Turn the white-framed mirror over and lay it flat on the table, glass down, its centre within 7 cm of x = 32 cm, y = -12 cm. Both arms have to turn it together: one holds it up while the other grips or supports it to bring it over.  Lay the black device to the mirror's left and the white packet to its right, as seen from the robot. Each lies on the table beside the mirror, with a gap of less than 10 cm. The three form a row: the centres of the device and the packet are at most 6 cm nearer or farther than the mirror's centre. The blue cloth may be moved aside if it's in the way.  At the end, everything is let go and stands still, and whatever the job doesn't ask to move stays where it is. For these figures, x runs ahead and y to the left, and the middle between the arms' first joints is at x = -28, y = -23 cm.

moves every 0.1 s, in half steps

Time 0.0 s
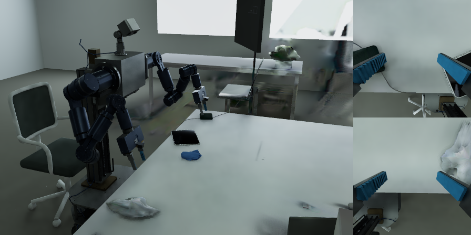C520 R457684603528595490467500406092e397663591 L549686797526596490466500406092e501665836

R505502513508502497469 L498502488500498500500
R515500529514504493468 L494504472498496501500
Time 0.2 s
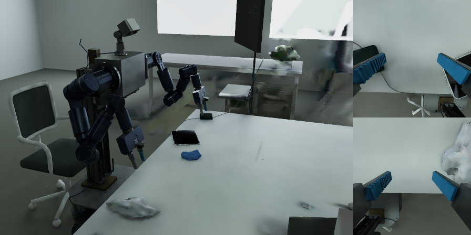C520 R457684604530595492466503406069e397664592 L549686796526596491468500405092e501665835

R526502554527510486486e480506503 L492508450499490503500
R536506576538514482500e464514513 L489512429501486502500e517496460
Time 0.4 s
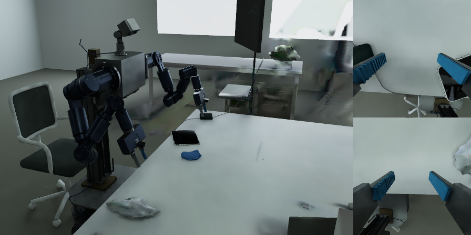C520 R460685611535594502462516409063e394665594 L548688790526596493474500404092e502665830

R541508596550516480500 L486516409501482502500e516494445
R548508614559520474500 L484518397499480504500
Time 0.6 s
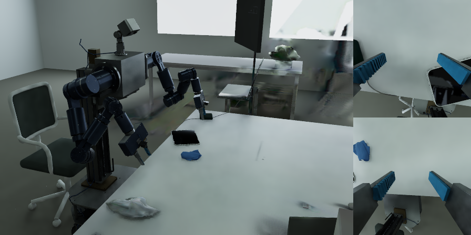C520 R465686622544588517458537417062e387669600 L547690781525597496482500402092e503664824

R548510621563522473500 L481518390499480504500
R546510621563522473500 L481518390499478504500
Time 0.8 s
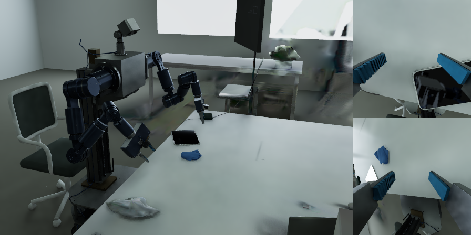C520 R469687635554577532457559432062e378674612 L546692769524597499492501400092e503664814

R536508623558520477500 L480518388499478504500
R526506623552516479500 L484516391499478503500e498478420
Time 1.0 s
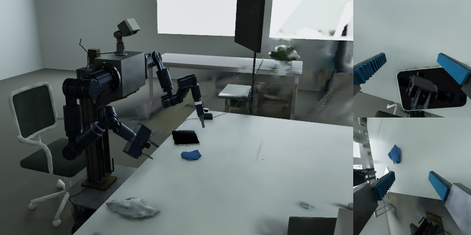C520 R473688647563565543459575448062e368676627 L544694758523597501502501400092e502662804

R512504626545514484500 L485520401499484503500e498478435
R502502627542512487500 L486522414499488503500
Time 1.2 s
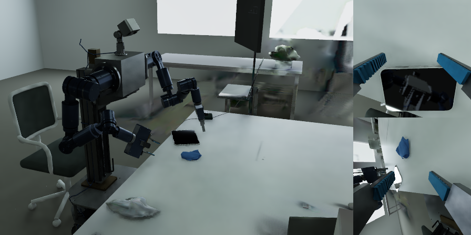C520 R473689660568554549461584462062e359674642 L543697748522598503508501400092e502660797

R492502631538510486500 L487526428497492503500
R487502628535510490500e432440616 L490530444498496501500
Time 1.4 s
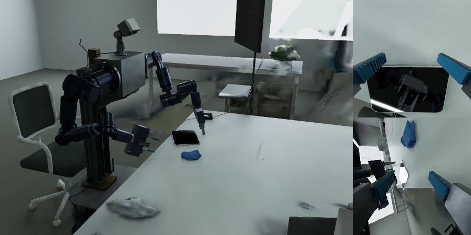C520 R471690674572545553464590473062e351668655 L542700742521598503512501401092e500659793

R489502627535510490500 L491528458
R489502627535510490500 L491524469
